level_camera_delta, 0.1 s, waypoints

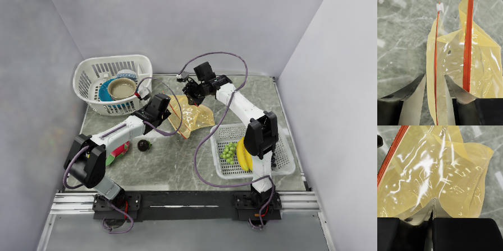R 16 780 594, -58 75 31, 48 0 88, 0. L -109 806 554, -6 62 78, 77 -46 43, 28. Camera 962, 1 86 51, 100 -1 0

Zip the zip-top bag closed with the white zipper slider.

R489526491498504497500 L487491549505504496500
